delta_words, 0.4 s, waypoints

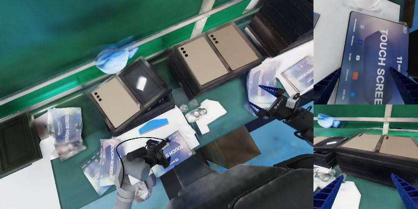R 469 623 191, -69 26 68, 70 0 71, 103. L 45 834 -84, 53 83 19, 62 -22 -76, 103. Camera 866, 0 98 22, 100 0 0

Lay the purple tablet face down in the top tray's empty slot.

L right 5 up 3 near 21 tipaway 0
